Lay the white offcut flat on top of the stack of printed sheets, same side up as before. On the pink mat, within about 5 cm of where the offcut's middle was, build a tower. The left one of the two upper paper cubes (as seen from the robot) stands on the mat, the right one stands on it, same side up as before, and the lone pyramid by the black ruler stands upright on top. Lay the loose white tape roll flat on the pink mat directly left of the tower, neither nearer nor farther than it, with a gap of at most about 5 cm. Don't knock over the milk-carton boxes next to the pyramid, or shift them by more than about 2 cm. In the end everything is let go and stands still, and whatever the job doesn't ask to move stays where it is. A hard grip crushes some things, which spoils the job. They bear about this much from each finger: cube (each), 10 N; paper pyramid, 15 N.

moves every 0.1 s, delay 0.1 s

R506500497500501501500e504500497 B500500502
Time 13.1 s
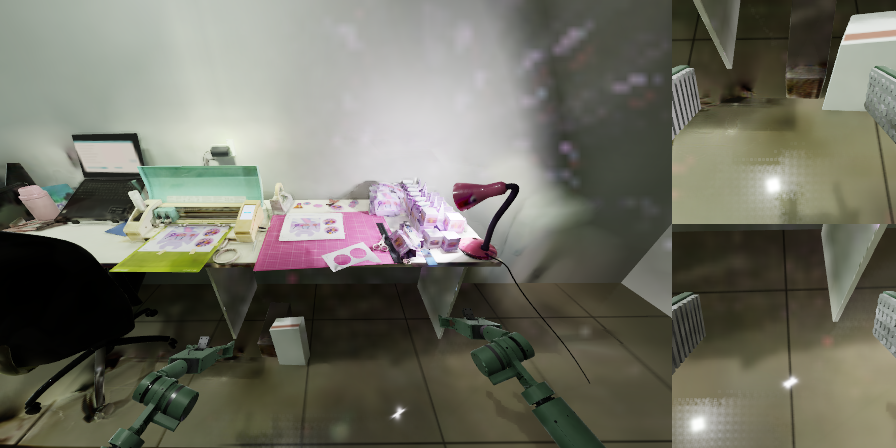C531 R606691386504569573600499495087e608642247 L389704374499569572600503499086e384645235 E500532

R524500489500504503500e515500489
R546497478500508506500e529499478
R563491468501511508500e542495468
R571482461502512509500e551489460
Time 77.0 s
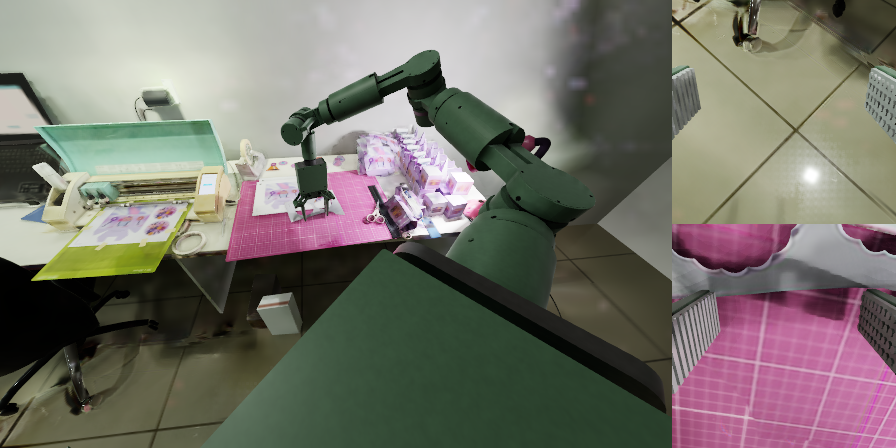C544 R483645409501600497594500535075e547528389 L327701249444569546565503576086e429641156 E451546

hold
R499500501
R499500501
R498500501
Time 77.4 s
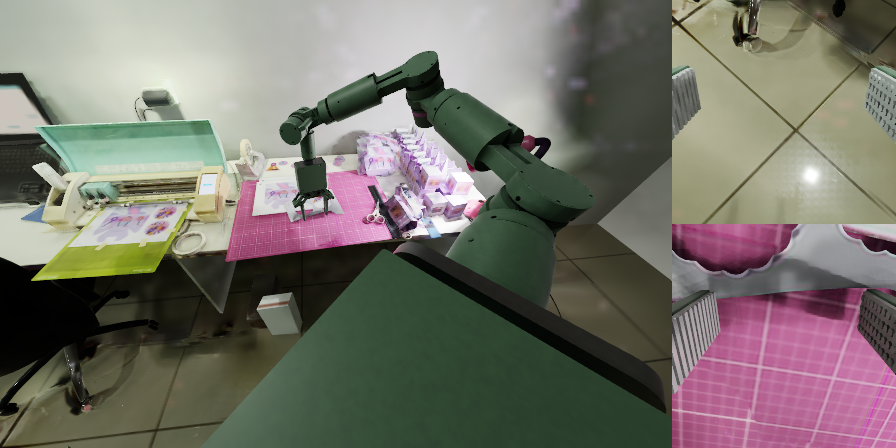C544 R483645410501600497594500535075e546529389 L327701249444569546565503576086e429641156 E451546

R498500502
R499500502
R499500502
R498500502e493499497
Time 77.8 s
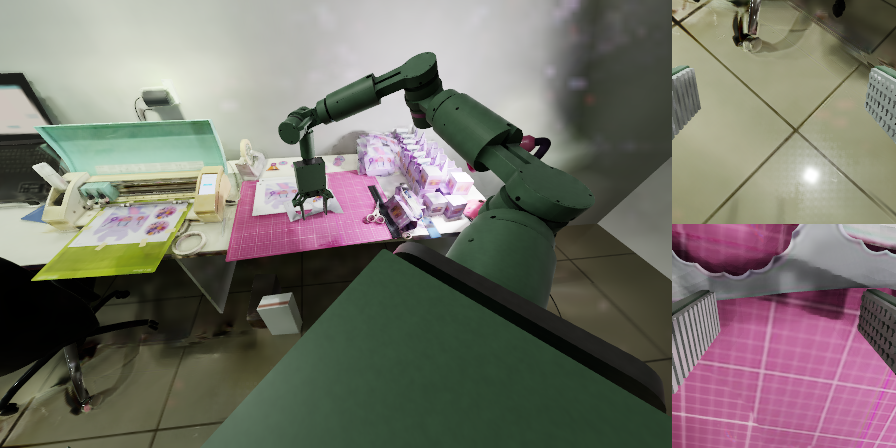C544 R482645411501600497594500535075e545529388 L327701249444569546565503576086e429641156 E451546

R498500501e493499497
hold
hold
hold
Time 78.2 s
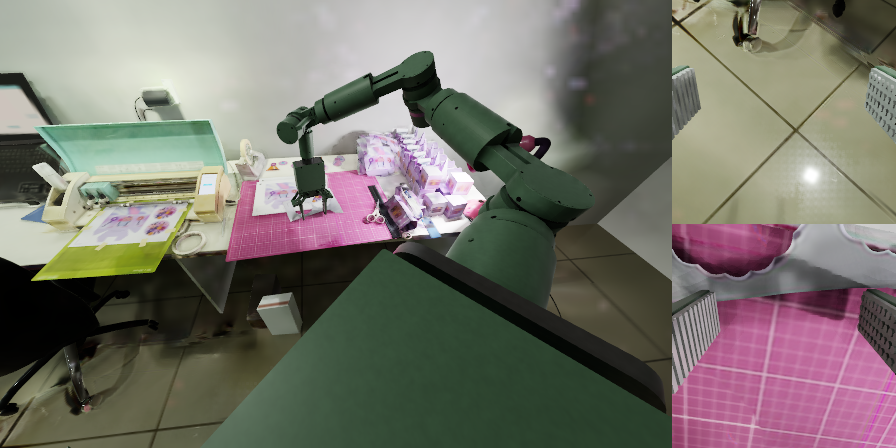C544 R482645411501600497594500535075e544528388 L327701249444569546565503576086e429641156 E451546

hold
R501498498
R502496496
R502497497
R502499498
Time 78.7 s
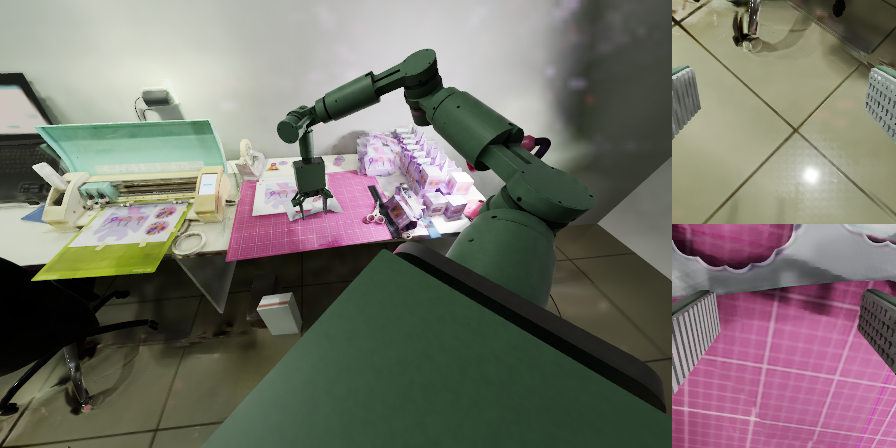C544 R482644410501600497593500536075e545528388 L327701249444569546565503576086e429641156 E451546

R501500498
R501500498
R501499498
hold
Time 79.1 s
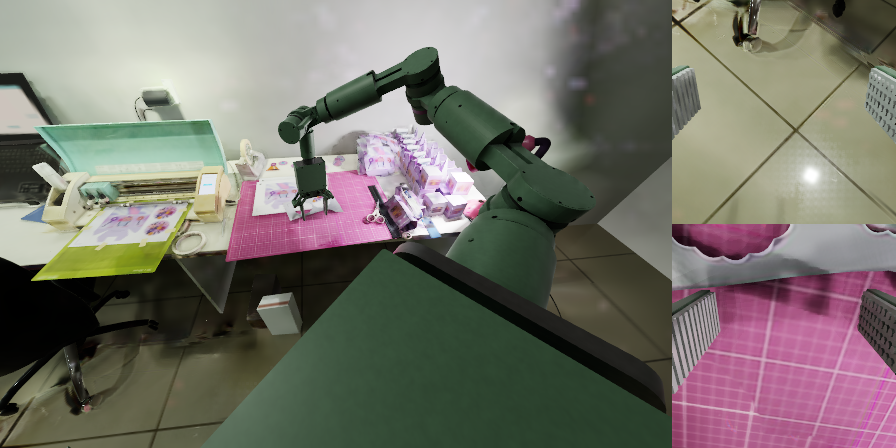C544 R483644409501600497593500536075e546527388 L327701249444569546565503576086e429641156 E451546

R501500499
R501500498
R501500498
R501500498
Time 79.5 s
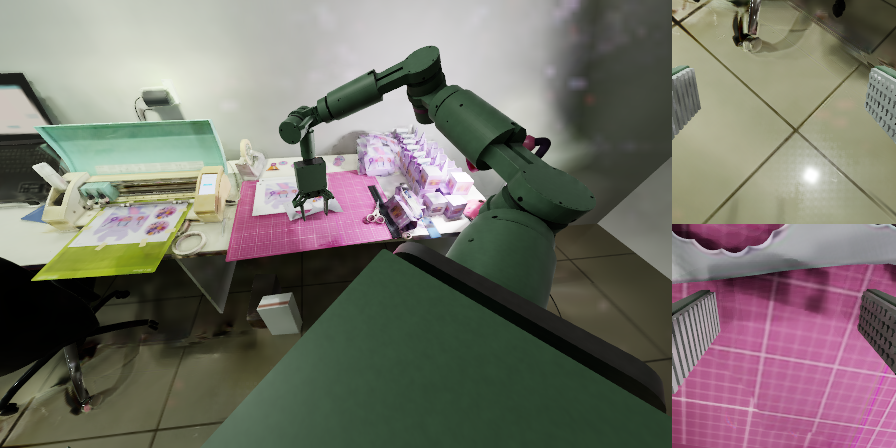C544 R483644408501600497593500536075e546526388 L327701249444569546565503576086e429641156 E451546

R501500498
R501500498
R501501499
R500502500
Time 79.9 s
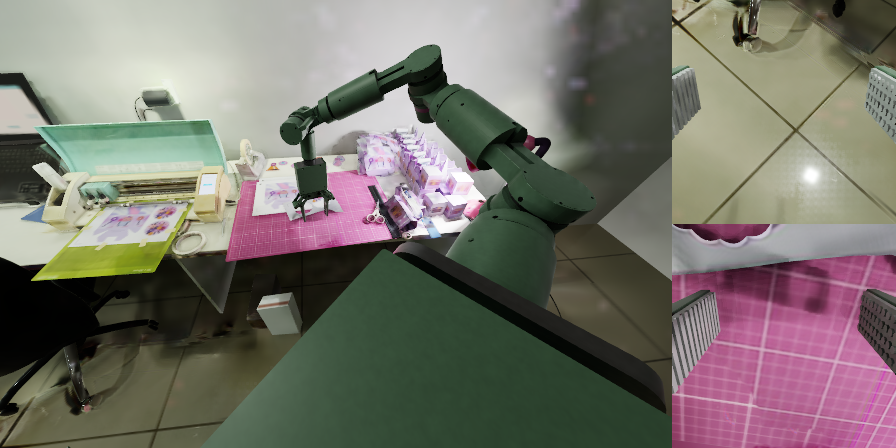C544 R483644407501600497593500536075e546526388 L327701249444569546565503576086e429641156 E451546

hold
hold
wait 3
R502500505500498500500
R503500510500495500500
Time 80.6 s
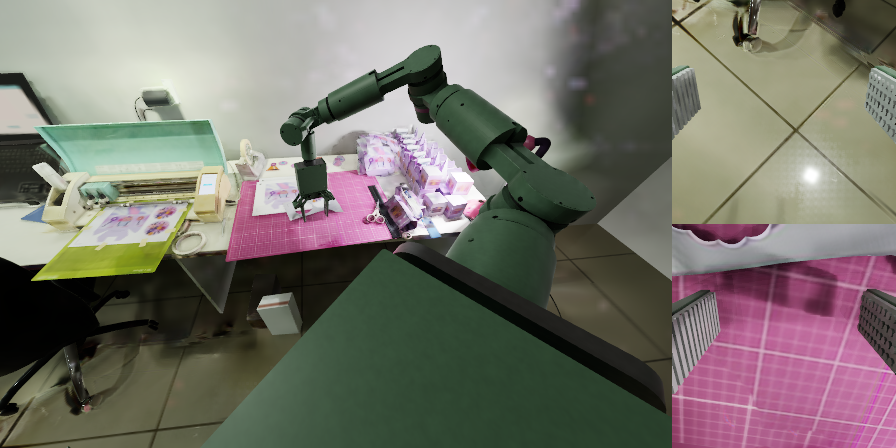C544 R484644408501600497593500537075e546527388 L327701249444569546565503576086e429641156 E451546

R499500509500497500500
R495500507
R496500504
R496501504
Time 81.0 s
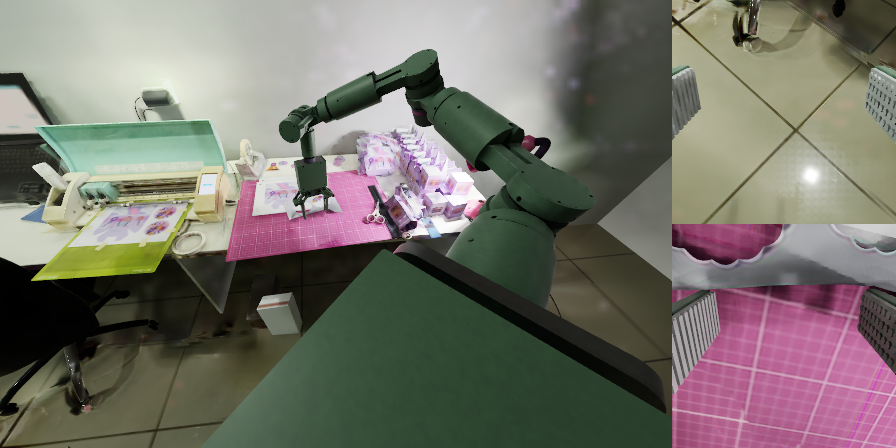C544 R483644411501600497592500539075e545528388 L327701249444569546565503576086e429641156 E451546

R495501505
R495500504
R496500504
R496500504
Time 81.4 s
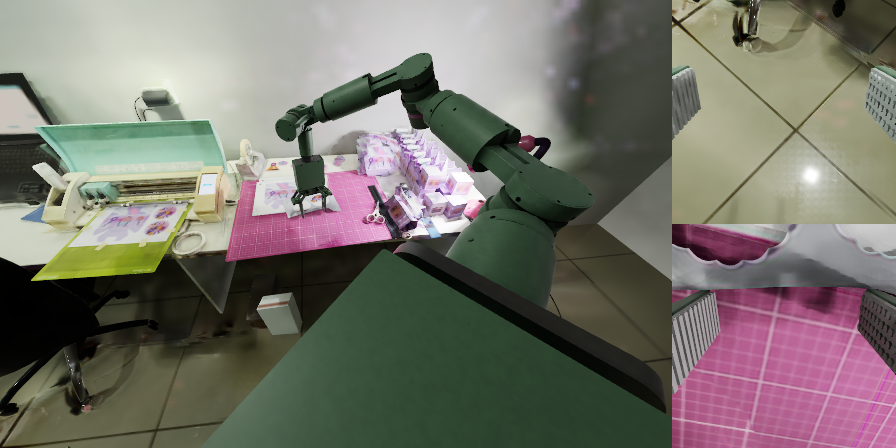C544 R481645414501600497592500539075e543530388 L327701249444569546565503576086e429641156 E451546

R496500503
R497500503
R497500503
R497500503
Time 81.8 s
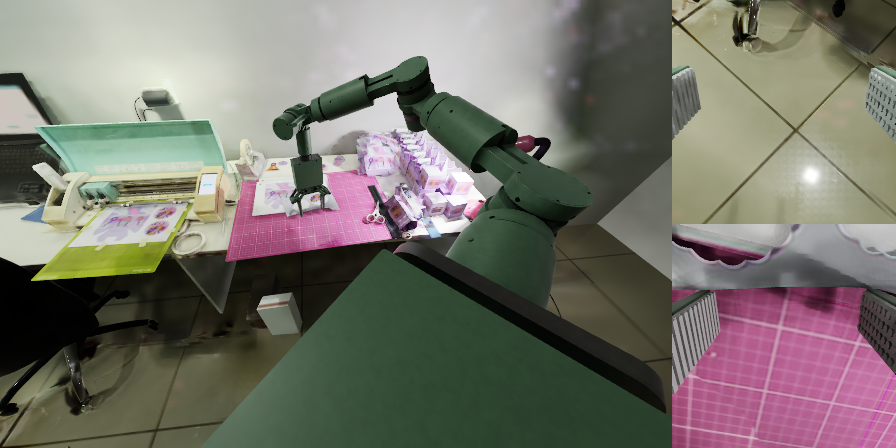C544 R479644415501600497592500539075e541530388 L327701249444569546565503576086e429641156 E451546

R497500502
R498500502e494498496
R498500502e494497496
R498500502
